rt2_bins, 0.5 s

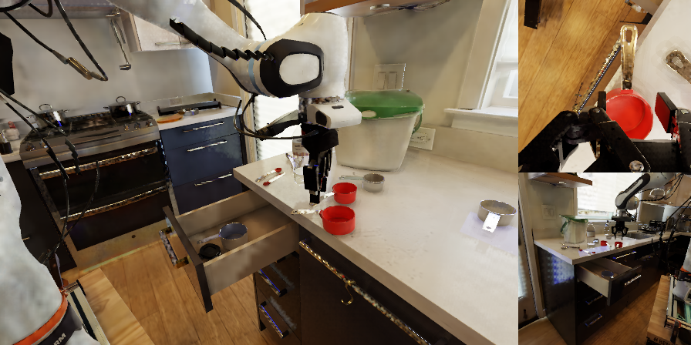R 520 -212 84, -1 2 -100, 96 27 0, 51. Camera 80 -479 372, 64 65 -41, 69 -72 -8

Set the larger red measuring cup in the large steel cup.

0 128 128 128 128 128 128 108
